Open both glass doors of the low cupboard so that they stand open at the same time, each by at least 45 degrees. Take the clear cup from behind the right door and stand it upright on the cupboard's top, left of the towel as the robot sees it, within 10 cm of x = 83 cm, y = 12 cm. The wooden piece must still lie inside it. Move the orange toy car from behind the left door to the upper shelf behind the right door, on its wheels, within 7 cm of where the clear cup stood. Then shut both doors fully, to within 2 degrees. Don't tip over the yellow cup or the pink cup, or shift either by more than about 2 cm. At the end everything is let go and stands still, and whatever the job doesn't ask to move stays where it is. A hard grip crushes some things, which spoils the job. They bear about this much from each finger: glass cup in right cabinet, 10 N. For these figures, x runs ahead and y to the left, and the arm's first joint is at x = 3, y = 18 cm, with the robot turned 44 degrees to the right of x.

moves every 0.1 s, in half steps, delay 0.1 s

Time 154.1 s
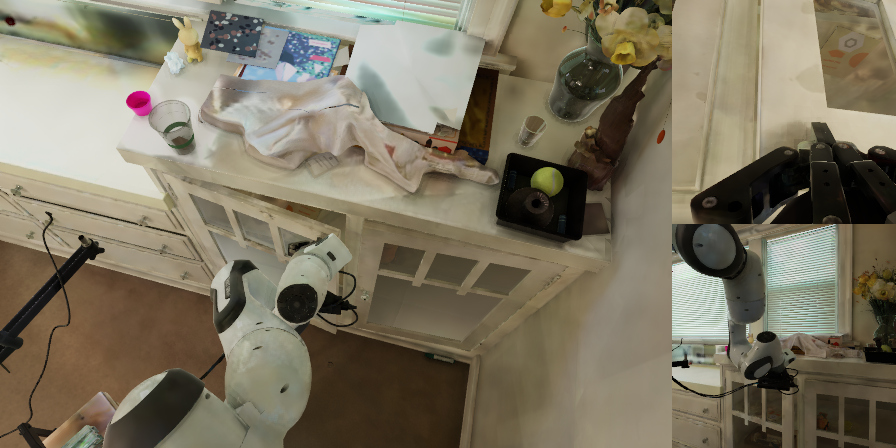C563 R490755368507574567401499511000e466637249

R513536540508502498500
R513538534505502496500
R509538527
R508540525
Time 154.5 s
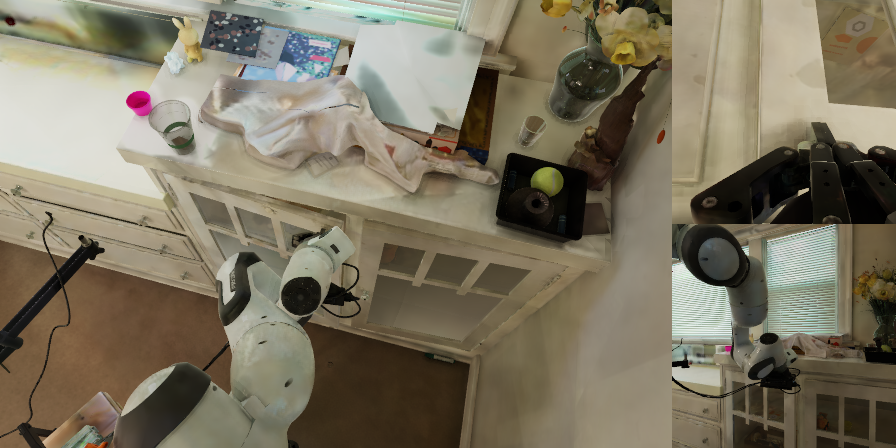C563 R492755373507572569401499512000e467641251

R507540521
R507542521
R506542513
R506544513
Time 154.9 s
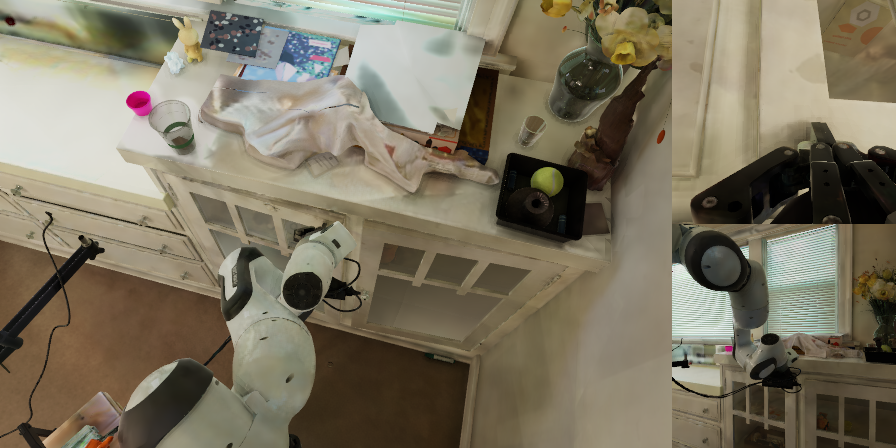C563 R493755377508571570401499512000e467643252

R506544513
R506546513499500498500
R505544509
R501546504
